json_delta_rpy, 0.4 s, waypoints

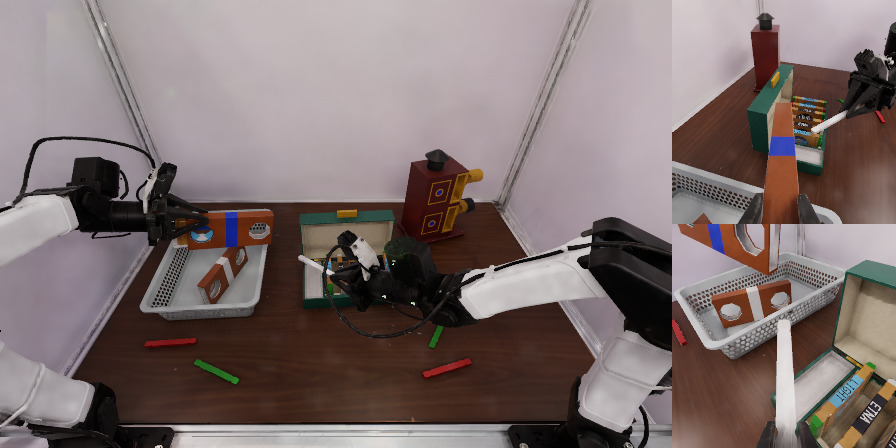R 274 5 146, 51 78 -35, 82 -57 -7, 11. L 326 278 266, 32 -91 -26, -94 -33 1, 21. Camera -176 10 659, 77 0 -63, 0 -100 0

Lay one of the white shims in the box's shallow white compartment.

{"right": {"position": {"x": 8.1, "y": 14.4, "z": 8.4}, "rotation": {"roll": -4.8, "pitch": 3.4, "yaw": -24.7}, "grip": 0.00}, "left": {"position": {"x": 2.3, "y": 1.3, "z": -0.8}, "rotation": {"roll": 1.8, "pitch": -1.4, "yaw": 1.4}, "grip": 0.00}}
